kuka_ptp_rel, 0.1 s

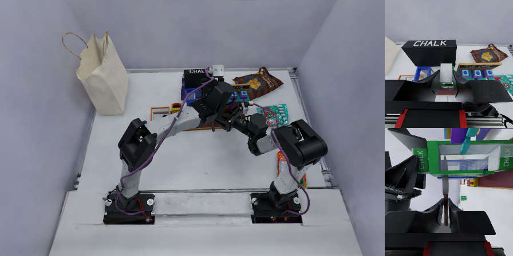R joints 20 101 27 74 -30 90, 333 -56 173, 64 77 -1, -1 0 -100, 12. L joints -52 113 93 -4 -53 -20, 428 -37 245, 97 5 -25, 5 -100 0, 32. Camera -171 40 954, 49 0 -87, -1 -100 0

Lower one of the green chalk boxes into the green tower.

R: GRIP(0.0)
L: PTP_REL {A1 0.00, A2 0.29, A3 0.24, A4 -0.26, A5 0.02, A6 -0.06}
L: GRIP(18.3)
